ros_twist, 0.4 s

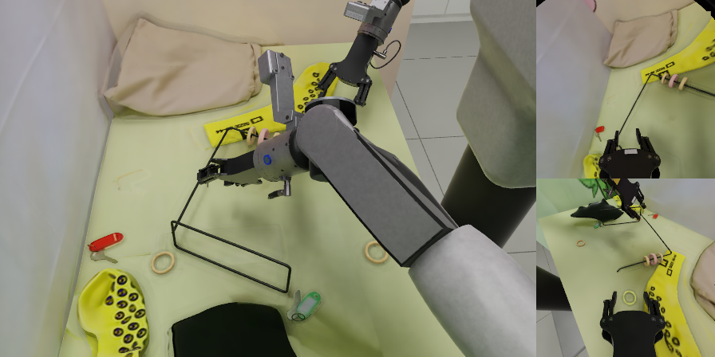R 215 -238 59, 49 59 -64, 77 -64 0, 61. L 451 -17 95, 58 -41 -70, -81 -23 -54, 41. Camera 394 460 635, -3 -66 -75, -100 7 -1

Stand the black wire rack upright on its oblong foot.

right_twist: {linear: {x: 0.003, y: 0.002, z: 0.001}, angular: {x: 0.00, y: -0.01, z: 0.00}}
right_gripper: {position: 0.061}
left_twist: {linear: {x: -0.008, y: -0.082, z: -0.021}, angular: {x: 0.35, y: -0.06, z: -0.52}}
left_gripper: {position: 0.040}
